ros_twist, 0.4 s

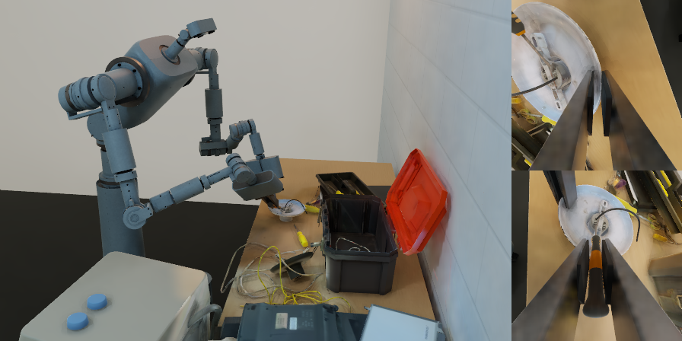R 454 21 99, 25 65 -72, 93 5 36, 12. L 415 126 57, 32 -10 -94, -89 31 -33, 7. Camera 996 -1680 878, -32 88 -34, 94 34 0

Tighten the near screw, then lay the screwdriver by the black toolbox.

right_twist: {linear: {x: 0.002, y: 0.009, z: -0.005}, angular: {x: -0.01, y: 0.04, z: -0.04}}
right_gripper: {position: 0.000}
left_twist: {linear: {x: 0.000, y: 0.000, z: 0.000}, angular: {x: 0.00, y: 0.00, z: 0.00}}
left_gripper: {position: 0.000}
